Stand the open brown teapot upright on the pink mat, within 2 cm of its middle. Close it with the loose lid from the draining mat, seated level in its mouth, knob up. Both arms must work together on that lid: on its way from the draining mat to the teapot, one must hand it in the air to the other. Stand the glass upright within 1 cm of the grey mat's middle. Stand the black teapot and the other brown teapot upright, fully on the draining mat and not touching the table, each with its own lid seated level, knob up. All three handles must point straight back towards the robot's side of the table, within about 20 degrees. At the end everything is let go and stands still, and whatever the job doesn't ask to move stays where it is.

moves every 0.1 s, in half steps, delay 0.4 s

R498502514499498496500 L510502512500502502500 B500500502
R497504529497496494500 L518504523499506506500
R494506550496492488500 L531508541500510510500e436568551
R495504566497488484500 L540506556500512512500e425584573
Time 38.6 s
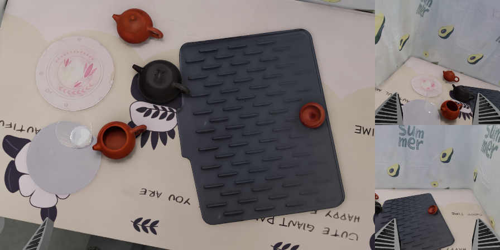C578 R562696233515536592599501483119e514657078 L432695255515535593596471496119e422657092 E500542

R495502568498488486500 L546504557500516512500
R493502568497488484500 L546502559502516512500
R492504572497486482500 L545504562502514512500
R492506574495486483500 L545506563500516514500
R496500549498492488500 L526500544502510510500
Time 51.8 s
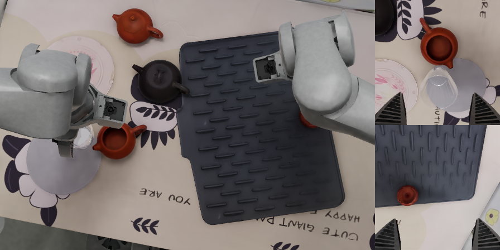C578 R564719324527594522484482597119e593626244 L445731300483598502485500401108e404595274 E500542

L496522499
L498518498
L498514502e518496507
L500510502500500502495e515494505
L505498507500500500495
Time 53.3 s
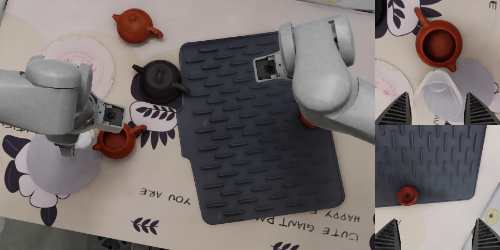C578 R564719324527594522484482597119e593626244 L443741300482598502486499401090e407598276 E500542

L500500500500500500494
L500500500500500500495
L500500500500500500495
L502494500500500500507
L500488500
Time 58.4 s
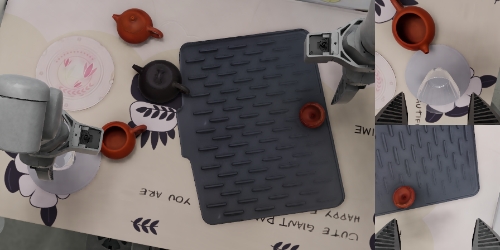C578 R575726327505599514503486599119e600628237 L436733289483598501486498401103e406583271 E500542

L553510545497504492506
L555510547499504492505
L557510546499504492500
Re500482502 L557510542497504492505
Re500480502 L557510544499504492505
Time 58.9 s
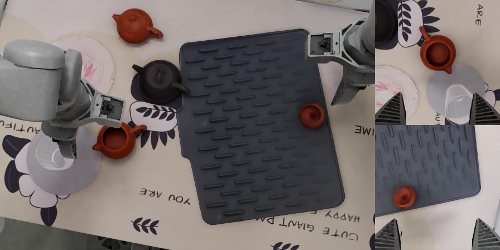C578 R575726326505599513503486599119e600626238 L449729301490599500483499401110e413581272 E500542

R501492508 L557512544499506492500
L557512544499506492500
L557510546499504492500e528536517
L555510543497504492500e526538518
L528514521
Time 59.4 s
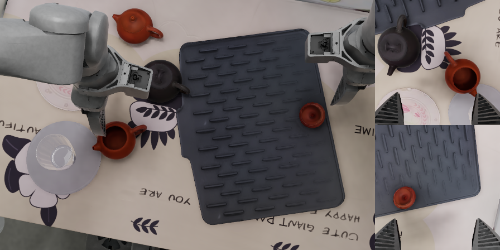C578 R575726326504599514503486599119e600624238 L464731313497600500480499402116e421585276 E500542

L526512518497502496500
Re500484502 L533508522499502496500
Re500484502 L533506524499502496500
R499492506 L526508518499502496500
L521506514
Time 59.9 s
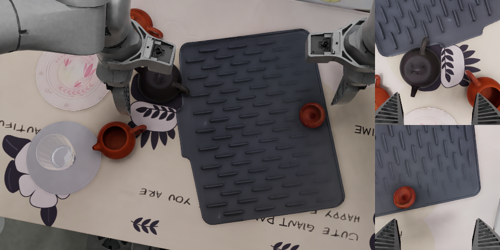C578 R575726326504599513503486599119e600624238 L475732323503600498477499403117e427591279 E500542

L516506509
L514504508500502498500
L511504506
L511504506
L511504506
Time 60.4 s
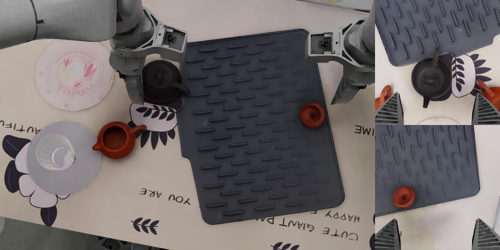C578 R575726327504599514503486599119e600622238 L481733328506600498477499403117e432594281 E500542

L509504506500502498500
L509504504
L507504503
Re500488502 L504502499
Re500488502
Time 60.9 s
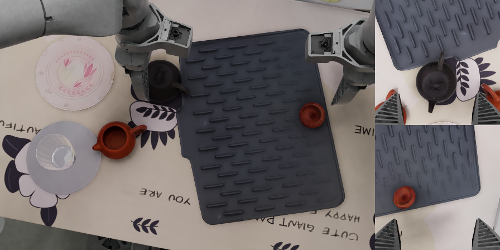C578 R575726326504599513503486599119e600622239 L484733330507600498476500403117e434595281 E500542

R499494506
hold
hold
hold
hold
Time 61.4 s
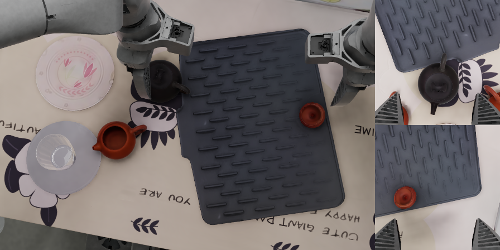C578 R575726326504599513503487599119e599621239 L485733331507600498476500403117e434596281 E500542

hold
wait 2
L500512500
L500522500
L502544502
L505558503500502498500
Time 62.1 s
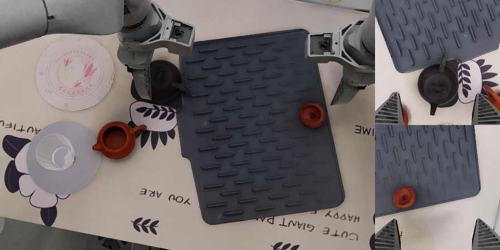C578 R575726326504599513503486599119e599621239 L485733331508600498475500403117e434597281 E500542

L506564499
L504564499
L502554498
L502544500
L500528502
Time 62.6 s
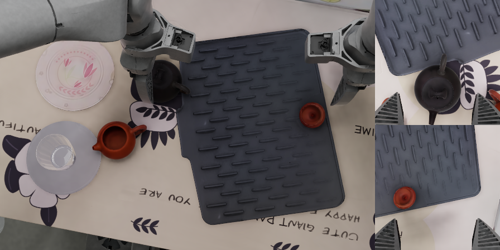C578 R575726326504599513503486599119e599621239 L486742331508600497475499403117e436602282 E500542

L500518502
L501508504500500500495
L501504504500500500495
L499502504500500500491e492506501
L498500502500500500491e492506501
